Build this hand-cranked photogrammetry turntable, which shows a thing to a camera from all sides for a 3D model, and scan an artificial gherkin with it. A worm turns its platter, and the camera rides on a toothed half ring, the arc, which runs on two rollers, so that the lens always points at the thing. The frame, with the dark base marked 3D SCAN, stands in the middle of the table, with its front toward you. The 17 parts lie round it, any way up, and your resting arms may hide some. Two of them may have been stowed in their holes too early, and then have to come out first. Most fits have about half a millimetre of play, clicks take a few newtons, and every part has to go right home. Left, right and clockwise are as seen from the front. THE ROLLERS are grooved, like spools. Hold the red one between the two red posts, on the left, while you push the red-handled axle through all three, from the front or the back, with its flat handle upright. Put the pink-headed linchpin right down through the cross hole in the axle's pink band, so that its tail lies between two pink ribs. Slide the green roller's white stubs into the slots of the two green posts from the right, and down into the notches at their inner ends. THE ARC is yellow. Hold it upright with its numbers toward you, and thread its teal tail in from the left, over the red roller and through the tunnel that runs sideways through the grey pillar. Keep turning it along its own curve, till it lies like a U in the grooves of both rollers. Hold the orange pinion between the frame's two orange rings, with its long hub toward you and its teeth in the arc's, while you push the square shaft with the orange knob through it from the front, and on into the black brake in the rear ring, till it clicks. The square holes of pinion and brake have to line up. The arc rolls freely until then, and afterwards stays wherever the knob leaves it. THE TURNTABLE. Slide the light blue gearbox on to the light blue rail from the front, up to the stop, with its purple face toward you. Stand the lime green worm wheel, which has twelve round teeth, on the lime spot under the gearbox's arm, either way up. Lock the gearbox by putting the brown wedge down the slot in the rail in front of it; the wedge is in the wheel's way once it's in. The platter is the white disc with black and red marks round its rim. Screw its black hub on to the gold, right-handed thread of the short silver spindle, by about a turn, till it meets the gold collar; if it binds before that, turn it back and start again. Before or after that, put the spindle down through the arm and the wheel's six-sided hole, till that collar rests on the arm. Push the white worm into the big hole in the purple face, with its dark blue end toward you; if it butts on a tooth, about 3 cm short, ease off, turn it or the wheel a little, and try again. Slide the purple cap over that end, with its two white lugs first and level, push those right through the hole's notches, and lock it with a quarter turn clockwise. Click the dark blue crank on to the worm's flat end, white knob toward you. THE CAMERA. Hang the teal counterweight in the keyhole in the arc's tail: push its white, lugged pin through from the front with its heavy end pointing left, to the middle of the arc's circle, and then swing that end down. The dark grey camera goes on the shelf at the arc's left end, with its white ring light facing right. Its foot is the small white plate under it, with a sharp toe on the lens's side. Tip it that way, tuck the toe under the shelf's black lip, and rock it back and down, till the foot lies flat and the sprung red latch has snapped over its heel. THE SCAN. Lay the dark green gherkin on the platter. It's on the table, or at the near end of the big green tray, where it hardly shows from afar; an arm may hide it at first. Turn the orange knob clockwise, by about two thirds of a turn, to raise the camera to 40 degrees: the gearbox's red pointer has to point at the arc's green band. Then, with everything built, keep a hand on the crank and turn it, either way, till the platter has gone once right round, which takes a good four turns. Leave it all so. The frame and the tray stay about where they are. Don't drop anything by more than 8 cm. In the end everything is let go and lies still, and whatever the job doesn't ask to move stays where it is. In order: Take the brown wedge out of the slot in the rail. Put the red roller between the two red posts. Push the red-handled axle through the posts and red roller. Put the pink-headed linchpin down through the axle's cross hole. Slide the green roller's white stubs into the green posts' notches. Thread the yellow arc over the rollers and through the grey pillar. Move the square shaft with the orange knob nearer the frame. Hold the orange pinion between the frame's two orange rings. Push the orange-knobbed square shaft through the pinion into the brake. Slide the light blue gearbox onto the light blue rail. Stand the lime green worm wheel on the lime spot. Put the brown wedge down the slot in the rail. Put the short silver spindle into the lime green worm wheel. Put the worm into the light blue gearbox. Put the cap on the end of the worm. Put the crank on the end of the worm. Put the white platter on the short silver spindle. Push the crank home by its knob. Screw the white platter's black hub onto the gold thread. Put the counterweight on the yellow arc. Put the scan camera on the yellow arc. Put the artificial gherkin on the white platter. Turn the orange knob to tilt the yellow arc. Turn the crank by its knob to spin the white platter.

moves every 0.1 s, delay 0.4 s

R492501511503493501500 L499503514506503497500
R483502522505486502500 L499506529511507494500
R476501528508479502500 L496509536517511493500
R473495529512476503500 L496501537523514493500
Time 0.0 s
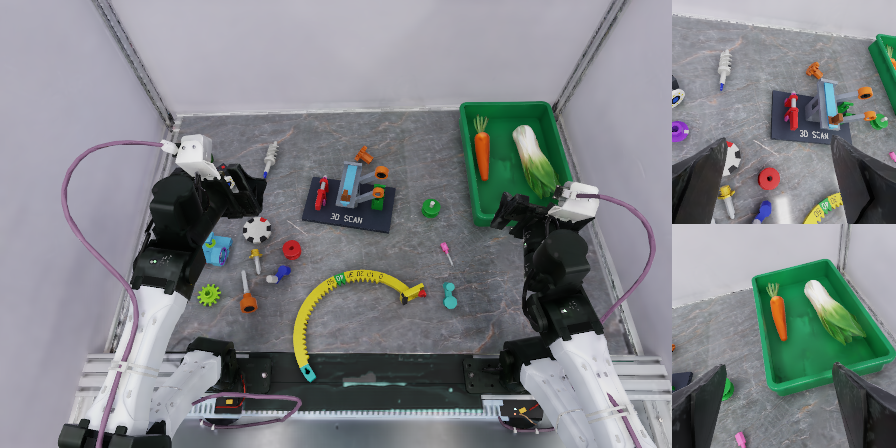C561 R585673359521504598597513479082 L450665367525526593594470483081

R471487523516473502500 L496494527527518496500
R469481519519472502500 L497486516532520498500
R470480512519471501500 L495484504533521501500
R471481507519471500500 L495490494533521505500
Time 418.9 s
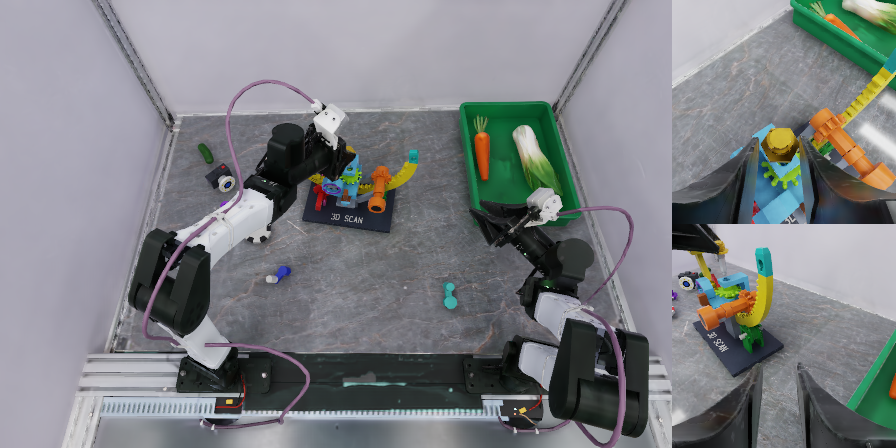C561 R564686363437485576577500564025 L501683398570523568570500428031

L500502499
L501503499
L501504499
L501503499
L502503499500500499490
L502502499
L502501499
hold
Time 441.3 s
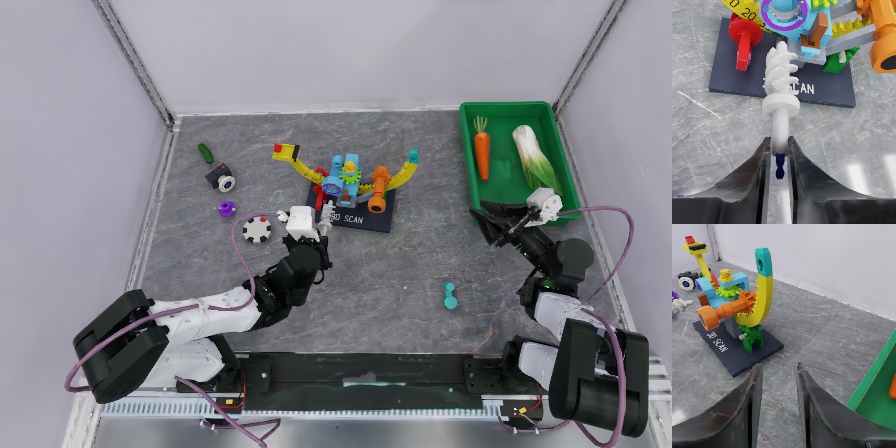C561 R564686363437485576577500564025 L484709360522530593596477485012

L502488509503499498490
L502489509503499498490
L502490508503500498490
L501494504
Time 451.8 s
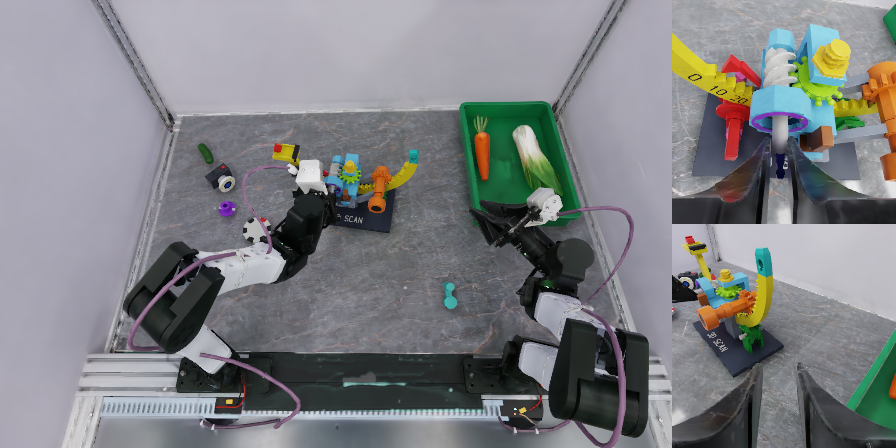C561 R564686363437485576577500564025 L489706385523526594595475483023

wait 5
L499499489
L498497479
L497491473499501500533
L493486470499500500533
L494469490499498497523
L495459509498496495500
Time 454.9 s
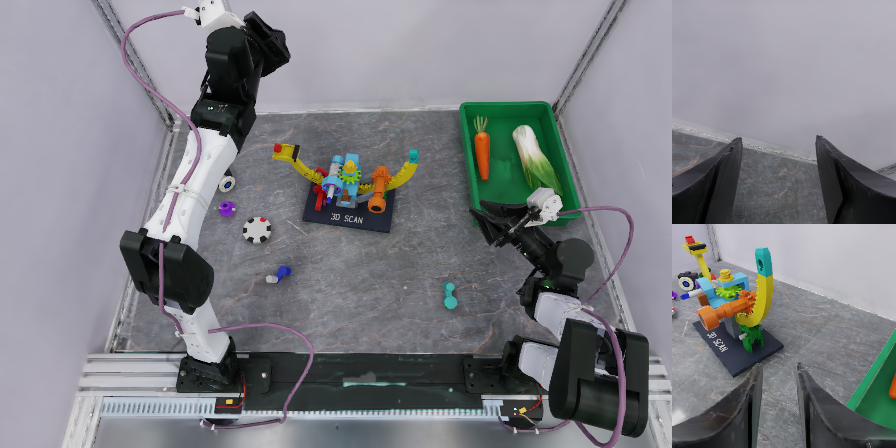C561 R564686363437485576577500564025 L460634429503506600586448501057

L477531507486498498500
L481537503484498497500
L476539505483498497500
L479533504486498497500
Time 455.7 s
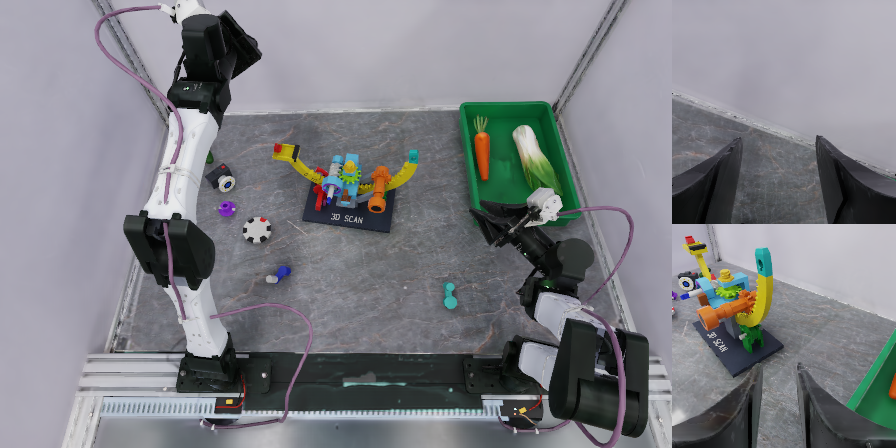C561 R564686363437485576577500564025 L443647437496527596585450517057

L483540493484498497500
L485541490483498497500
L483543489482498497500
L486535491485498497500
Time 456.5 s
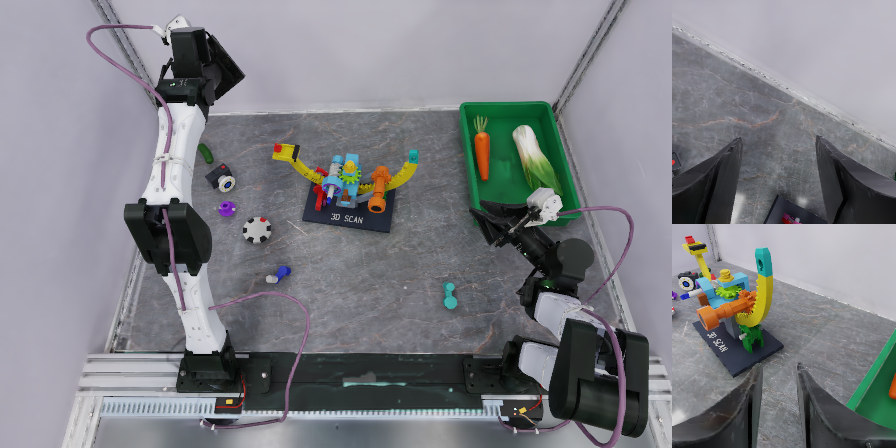C561 R564686363437485576577500564025 L431668436492552585583457534057

L486553475477497496500
L488550474477498496500
L489549470477498496500
L490551467476498496500
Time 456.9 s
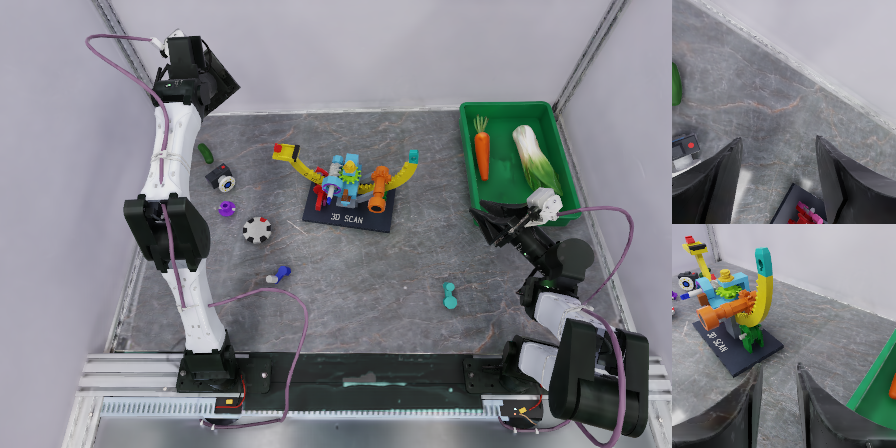C561 R564686363437485576577500564025 L427678433491563577582461541057

L492546467477498496500
L493548462476499496500
L494551458474499496500
L495548458475499496500
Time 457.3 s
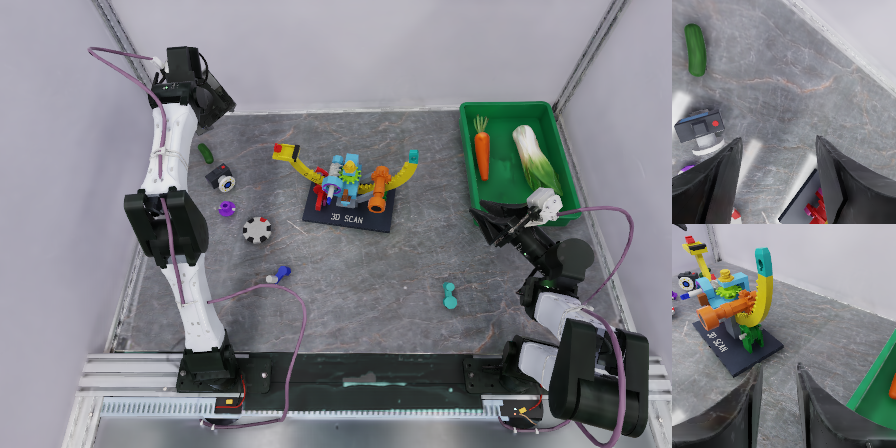C561 R564686363437485576577500564025 L423690428491576565580467550057

L496546456474499496500
L497545453473500496500
L498541454474500496500
L499540450473500496500
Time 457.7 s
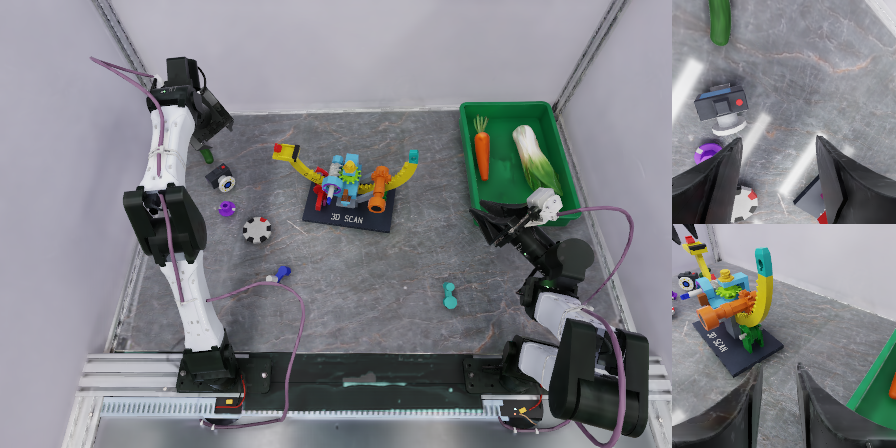C561 R564686363437485576577500564025 L420700421491586551579474556057

L499536449474500495500
L500533450475500495500
L501525458479500496500
L502521462481500496500
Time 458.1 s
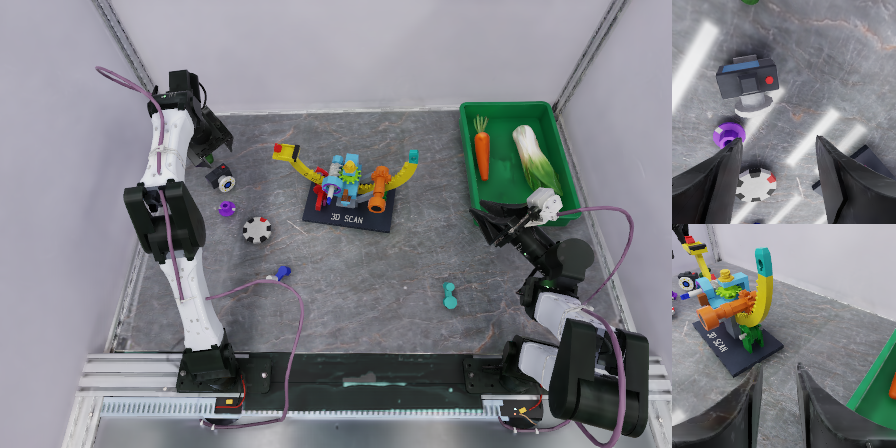C561 R564686363437485576577500564025 L419709413493593535578483561057

L503518464482500497500
L503517464483500497500
L503517464483500497500
L502516466484500497500
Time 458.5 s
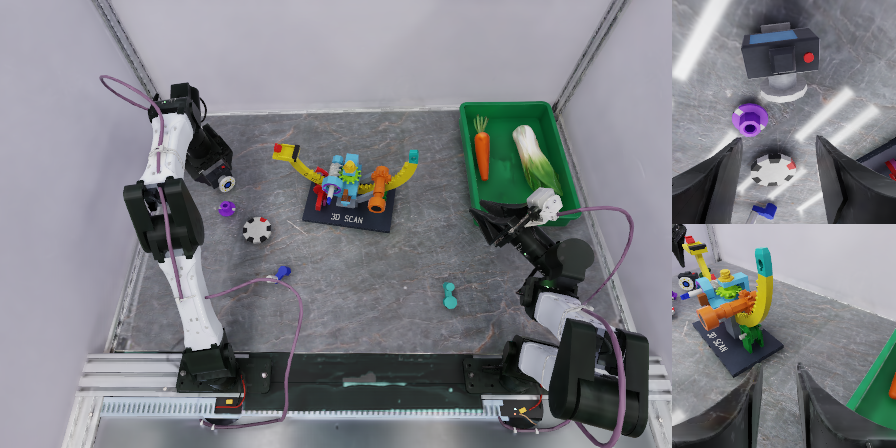C561 R564686363437485576577500564025 L418715405495598522577490563057

L501514468485500497500
L501513469485500497500
L502513469485500497500
L502513470485500497500
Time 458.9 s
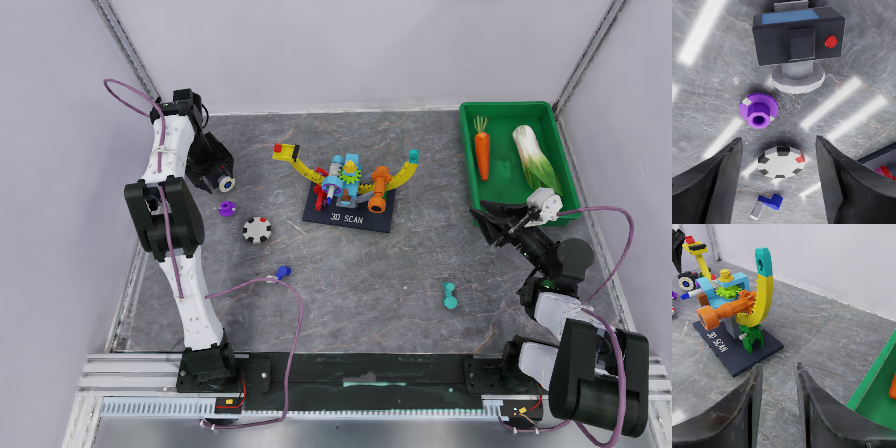C561 R564686363437485576577500564025 L419718401496599514577494563057

L503511472487500497500
L502509475488500497500
L502508476489500497500
L502506478490500497500
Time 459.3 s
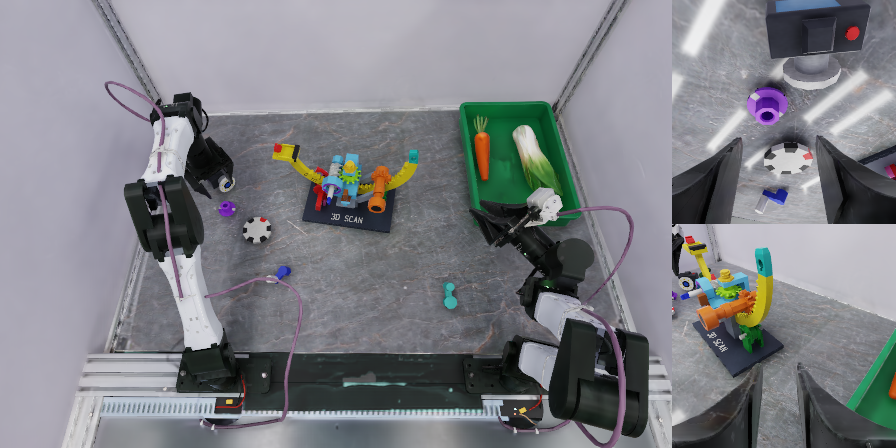C561 R564686363437485576577500564025 L418719399497599510577496563057

L502506479490500498500
L503506479490500498500
L502506481491499498500
L502504485493499498500
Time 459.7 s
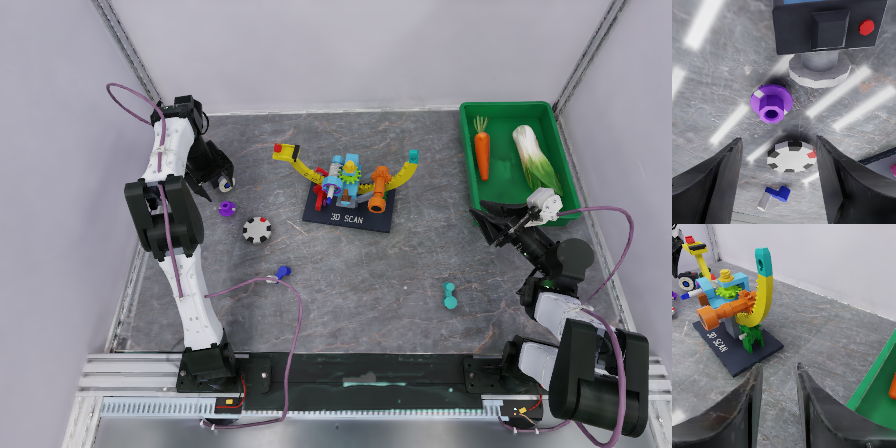C561 R564686363437485576577500564025 L418720397497600508577497563057

L501502491496500499500
L501500496
hold
hold
L500498502
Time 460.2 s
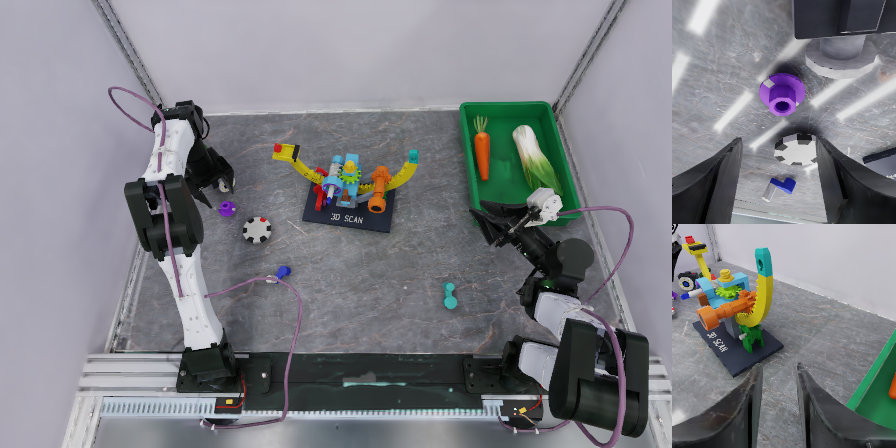C561 R564686363437485576577500564025 L419722393499600500577501564057

L500498502
L500498502
L500498502
L500498502
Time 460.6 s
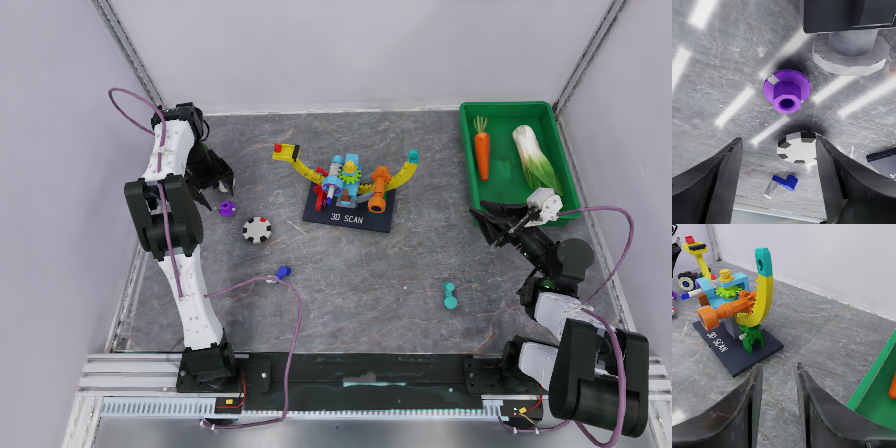C561 R564686363437485576577500564025 L419722392499600499577501564057

L500498502
L500498502
L500498502
L500498502
L500498501
L500498501
L501498501
L500498501
L503506504501503500486
L504512506501506500486
L505515506501507500490
L503520505500505500500
L504523503499504499500
L504524502
L504521502
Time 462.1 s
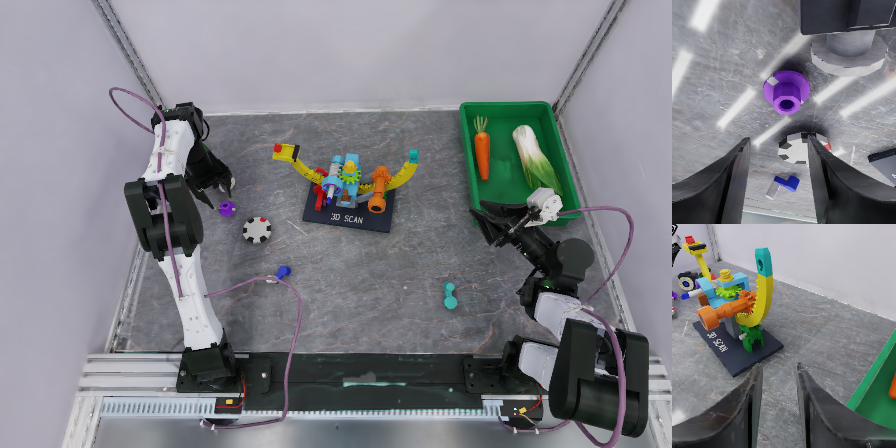C561 R564686363437485576577500564025 L419722393499600500579501562043

L504520502
L504520502
L504521501
L504522501
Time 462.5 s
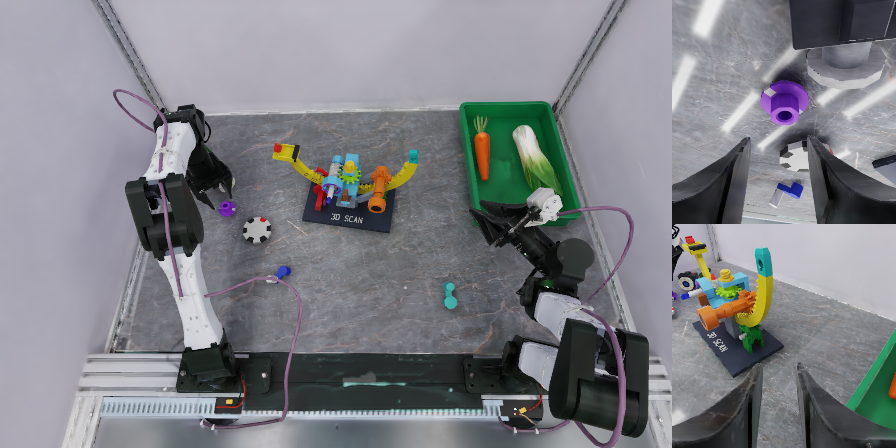C561 R564686363437485576577500564025 L419726393499600500580501560043

L504519501
L504516501
L504514500
L504513500
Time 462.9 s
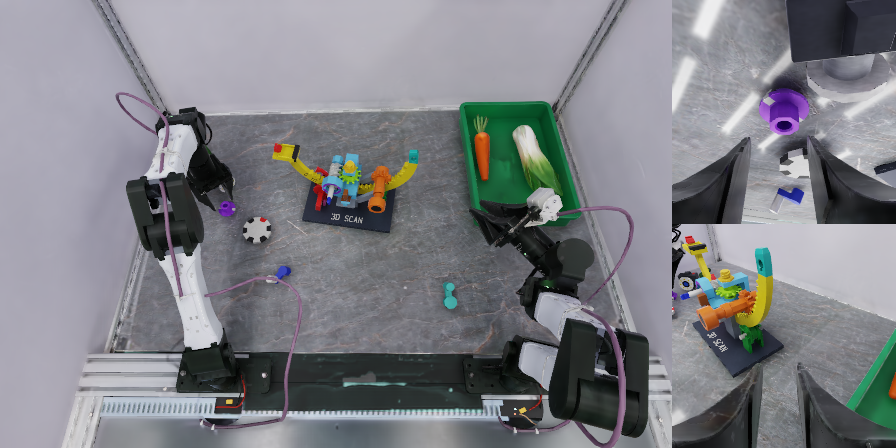C561 R564686363437485576577500564025 L418728393499600501580500559043

L504512499
L503507500
L501502500
hold
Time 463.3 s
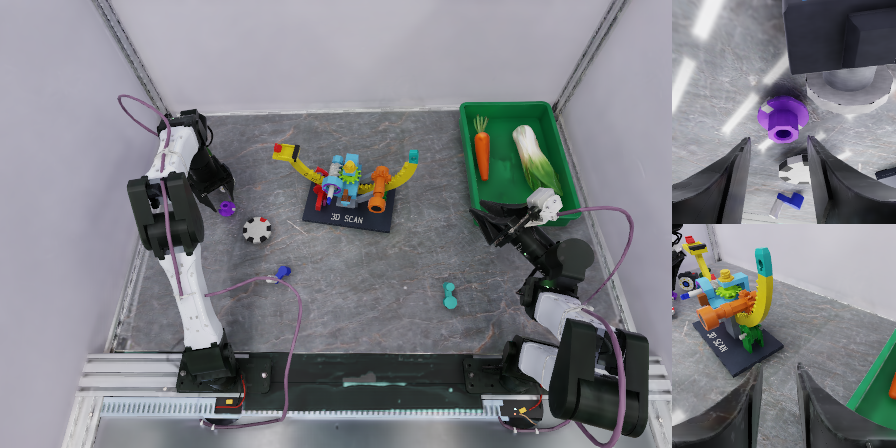C561 R564686363437485576577500564025 L419730393499600500581500559043

hold
hold
hold
hold
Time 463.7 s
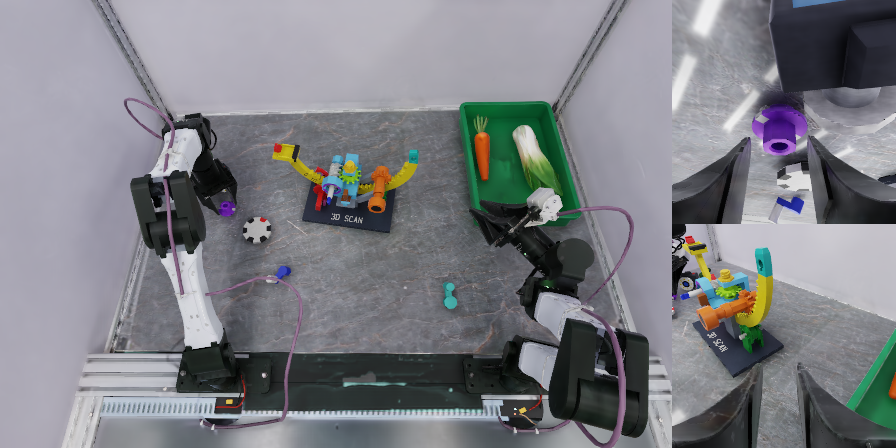C561 R564686363437485576577500564025 L420732393500600499581501559043

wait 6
L500499500500500501465
L500499500500500501465
L500499500500500500476
L499499500500499501486
L500499500500499501486
L500499500500499501486
hold
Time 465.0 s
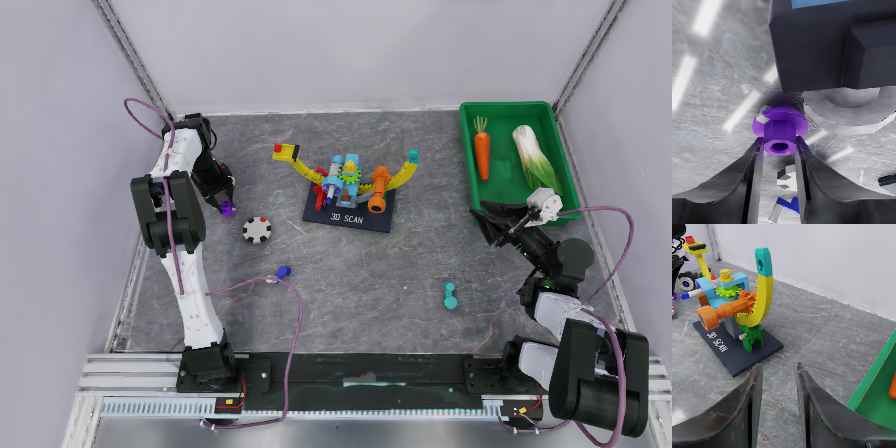C561 R564686363437485576577500564025 L420732393500600499581501559023

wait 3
L500487500
L500476500
L502458508506502505490
L505443515512505509490
L509437518517508513490
L511433519520509515490
L510436520522508516490
L508443522523507517490
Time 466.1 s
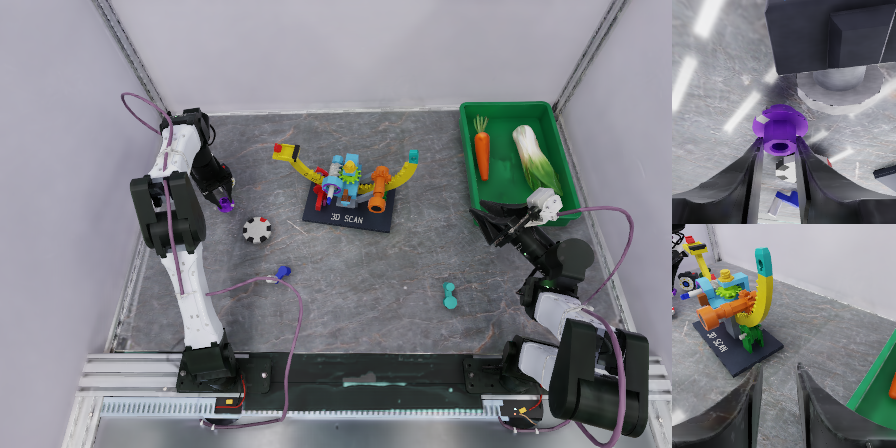C561 R564686363437485576577500564025 L420726396497600502582501557023

L508449525524507517490
L509451528526507517490
L511453528527506516490
L513455528528506515490
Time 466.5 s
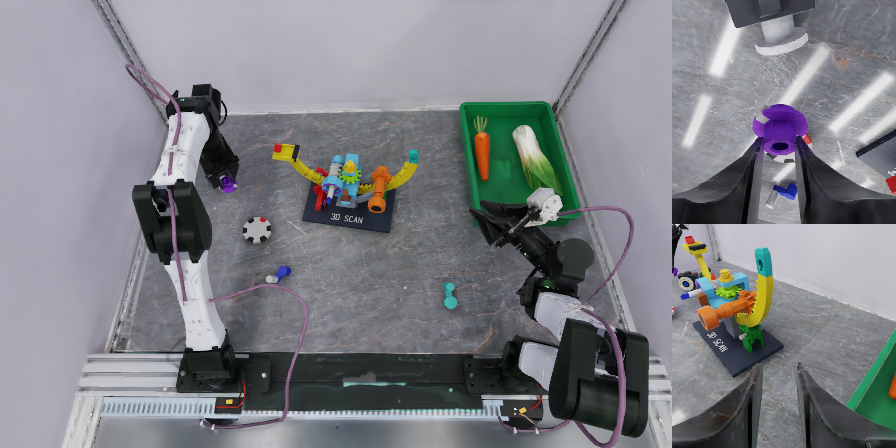C561 R564686363437485576577500564025 L426709399486597520587502550023

L515455528530505514490
L518454529531504513490
L521453528533503512490
L523451527534502510490
